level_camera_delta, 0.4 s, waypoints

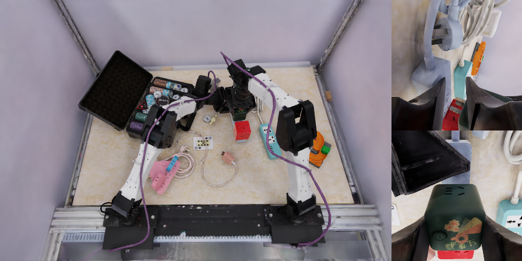R 151 885 592, -3 97 25, 99 -1 14, 58. L 143 935 647, 90 40 16, 40 -92 8, 24. Camera 982, -3 87 49, 100 4 0

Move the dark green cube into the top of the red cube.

R501484497502500500459 L493528494494498507502
